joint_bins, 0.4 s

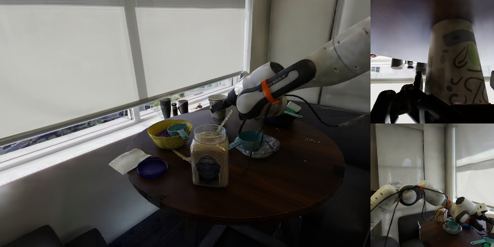R joints -4 40 -3 -89 15 184 -13, 876 -126 71, 81 -12 -58, 14 99 -2, 88. Camera 297 622 389, 68 -63 -38, -70 -71 -8

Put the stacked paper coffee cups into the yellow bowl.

128 128 128 128 126 128 130 254
